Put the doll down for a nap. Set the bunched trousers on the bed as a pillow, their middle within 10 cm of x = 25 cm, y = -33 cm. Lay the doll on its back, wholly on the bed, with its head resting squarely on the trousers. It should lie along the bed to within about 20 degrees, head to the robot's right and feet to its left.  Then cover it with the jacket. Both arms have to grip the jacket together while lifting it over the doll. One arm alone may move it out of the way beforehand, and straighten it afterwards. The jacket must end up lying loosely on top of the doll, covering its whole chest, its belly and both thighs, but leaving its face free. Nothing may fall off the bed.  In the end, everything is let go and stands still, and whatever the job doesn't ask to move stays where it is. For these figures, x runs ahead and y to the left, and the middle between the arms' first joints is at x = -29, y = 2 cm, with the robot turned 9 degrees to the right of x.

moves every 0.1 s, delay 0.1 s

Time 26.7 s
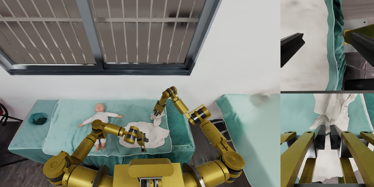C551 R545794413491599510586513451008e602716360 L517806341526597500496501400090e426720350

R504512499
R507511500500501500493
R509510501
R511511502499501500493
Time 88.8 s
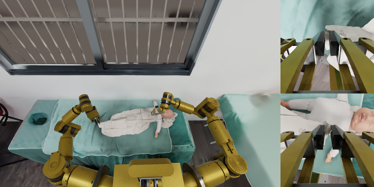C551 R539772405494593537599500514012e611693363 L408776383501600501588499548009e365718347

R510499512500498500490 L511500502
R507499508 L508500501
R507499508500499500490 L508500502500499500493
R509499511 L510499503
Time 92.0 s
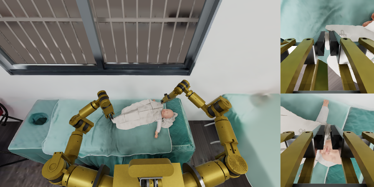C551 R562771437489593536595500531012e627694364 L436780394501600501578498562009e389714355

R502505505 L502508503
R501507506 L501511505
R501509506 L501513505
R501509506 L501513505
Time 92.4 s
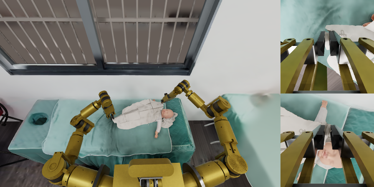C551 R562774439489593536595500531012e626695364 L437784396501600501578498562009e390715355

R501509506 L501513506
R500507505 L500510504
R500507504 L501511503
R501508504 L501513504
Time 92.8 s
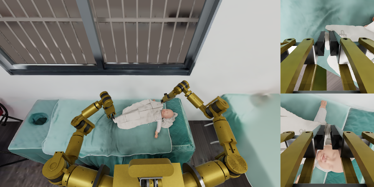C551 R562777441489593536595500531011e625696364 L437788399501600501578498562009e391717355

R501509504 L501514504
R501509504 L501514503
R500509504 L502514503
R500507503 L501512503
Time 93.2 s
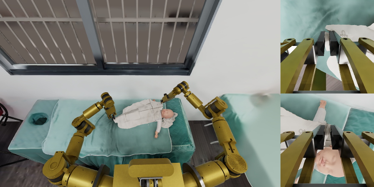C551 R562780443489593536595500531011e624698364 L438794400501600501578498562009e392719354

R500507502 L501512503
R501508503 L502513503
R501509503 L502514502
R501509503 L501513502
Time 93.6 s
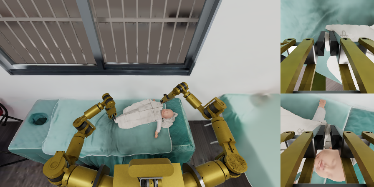C551 R563783444489593536595500531011e623699364 L438799402501600501578498562009e393721354

R500508502 L501512502
R500507502 L501511502
R501505502 L501509501
R501504501 L502508500
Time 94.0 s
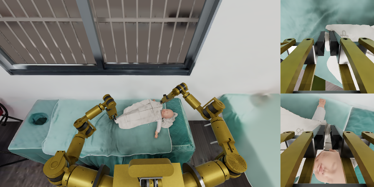C551 R562786445489593536595500531011e622701364 L438803403501600501578498562009e394722354

R500504500 L503507500
R500503500 L503507500
R500503500 L502507501
R501503501 L502506500
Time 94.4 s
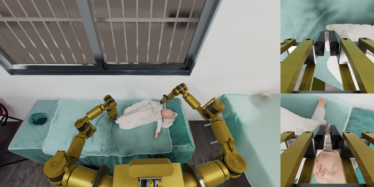C551 R562787445489593536595500531011e622701364 L439806404501600501578499562009e395723353

R501503500 L502506500
R500502500 L501505500
R500502500 L501505500
R500502501 L502504500
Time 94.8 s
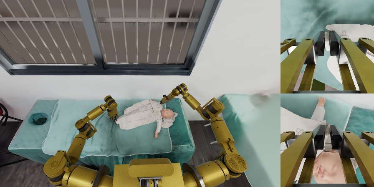C551 R562788446489593536595500531011e622702364 L440808404501600501578499562009e396724353

L502504500
R501502500 L501503500
L501503500
L501503500
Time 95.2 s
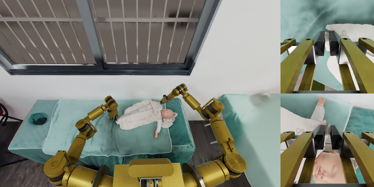C551 R563788446489593536595500530011e621702364 L440809404501600501578499562009e396725353

R500501500 L501503500
L501503500
R500502500 L501502500
L501502500
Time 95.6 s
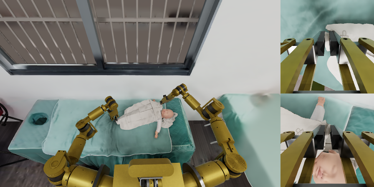C551 R563789446489593536595500530011e621702364 L440810404501600501578499562009e397725353

L501503500
R500501500 L501503500
R500502500 L501503500
L501502500
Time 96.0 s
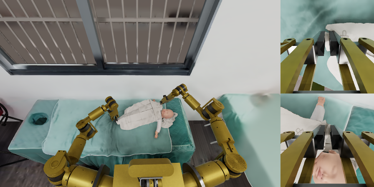C551 R563789446489593536595500530011e621702364 L441811404501600501578499562009e397725353

L501502500
L501502500
hold
hold
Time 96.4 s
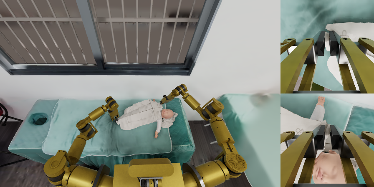C551 R563789446489593536595500531011e621702364 L441812404501600501578499562009e398725353

hold
L500500499500500500533
L500500499500499500533
L500500500500500500527
L500500500500500500509
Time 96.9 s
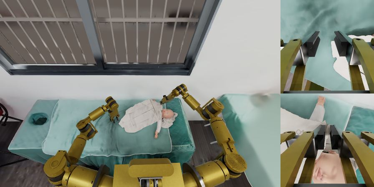C551 R563789446489593536595500531010e621703364 L441812404501600501578499563039e398726353

hold
hold
hold
R500500500500500500528 L499494500
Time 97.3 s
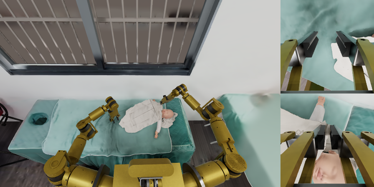C551 R563789446489593536595500531010e621703364 L441812404501600501578499563039e397725353

R500500500500500500528 L497488499
R500500500500500501522 L497490499
R500500500500500501506 L496490500
L496488500
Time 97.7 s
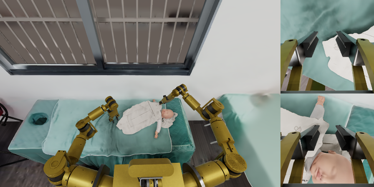C551 R563790446489593536595499531035e622702364 L439809403500600500578500562039e396724353

R500494500500500500514 L497486500500500500529
R499488501500500500514 L497486500500500500529
R499485501500500500509 L497486500500500500520
R500484501 L497486500501500500505
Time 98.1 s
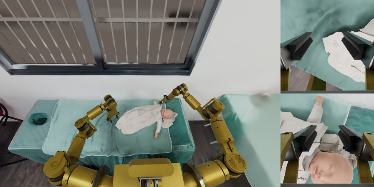C551 R564787446490593535595499530047e622701364 L438803403499600500578501562067e395722354

R499485501 L498486500
R499485500500500500540 L497487500500500500525
R499485500500500500540 L497487500500500500525
R499485501500500501532 L497486500500500500518
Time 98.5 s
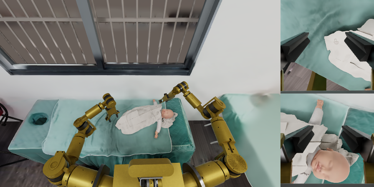C551 R564781446490593535595498530077e621698364 L437798402499600500578500562087e394720354

R500485501500500501514 L497486500
R500489501 L498490501
R500495501 L499496501
hold
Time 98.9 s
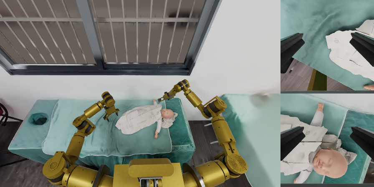C551 R564777446490593535595499530090e622695364 L436794402499600500578500562091e393718355

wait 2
R504498498e505500500
R515495493499503501500e516498499
R530493485496505501500e530496498
R545492475495507501500e543495495
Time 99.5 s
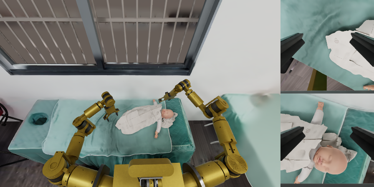C551 R569775442489594533596501528090e629695363 L436794402499600500578500562091e393718355

R556492465494509501500e555495490
R566494454492509500500e560494485
R569497445491509499500e561494480
R569499439490509497500e558495475
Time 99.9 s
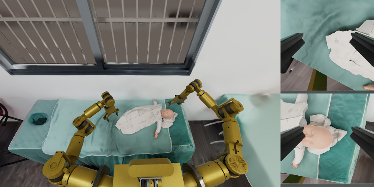C551 R593773423493597522599504515090e649693359 L436794402499600500578500562091e393718355

R565501436490509496500e552496473
R555502440491507497500e544497474
R542502452493505498500e534498477
R526502471496504498500e520499485
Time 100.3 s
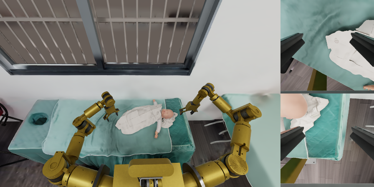C551 R617773398500600509600500503090e667691351 L436794402499600500578500562091e393718355

R511501489e508500494
R502500497
hold
hold
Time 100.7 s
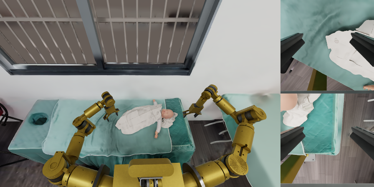C551 R619774396501600508600499502090e670691348 L436794402499600500578500562091e393718355

hold
L498499498e496501499
L492499492499501499500e487504498
L484498485499502498500e475507496
L474497479498502497500e464509493
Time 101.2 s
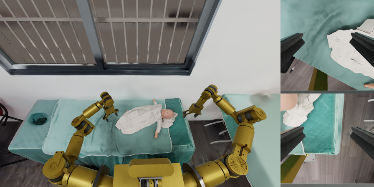C551 R619774396501600508600499502090e670691348 L433793399501600500579499561091e387719354

L466495474498503498500e457510489
L459494470499503499500e453510485
L455493468501504500500e451510481
L452493468501504501500e452508479
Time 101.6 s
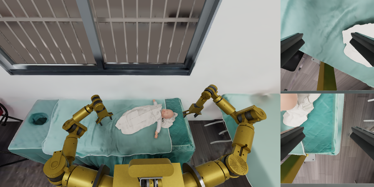C551 R619774396501600508600499502090e670691348 L418790386503600498583499556091e371722348

L454493469501503501500e457505478
L459493473502502502500e463503479
L467495479502502503500e472501483
L480497487e483500489
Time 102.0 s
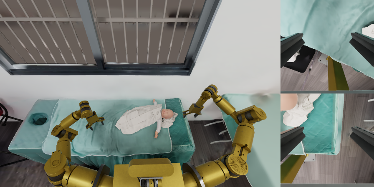C551 R619774396501600508600499502090e670691348 L403787374500600500585500552091e357724341

L491499495e493500495
L498500499
hold
hold
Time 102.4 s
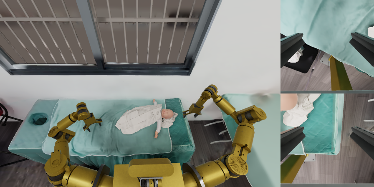C551 R619774396501600508600499502090e670691348 L401787373500600500585500552091e354724339

hold
hold
hold
hold
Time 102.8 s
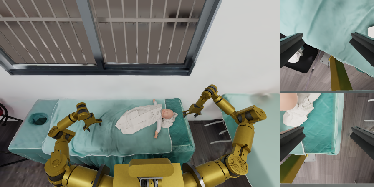C551 R619774396501600508600499502090e670691348 L401787373500600500585500552091e354724339

hold
hold
hold
hold
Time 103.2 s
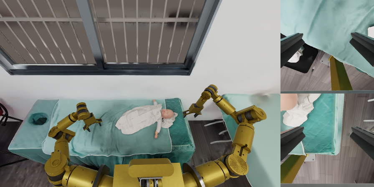C551 R619774396501600508600499502090e670691348 L401787373500600500585500552091e354724339

hold
hold
hold
hold
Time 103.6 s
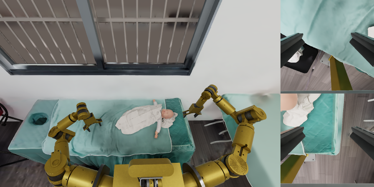C551 R619774396501600508600499502090e670691348 L401787373500600500585500552091e354724339

done
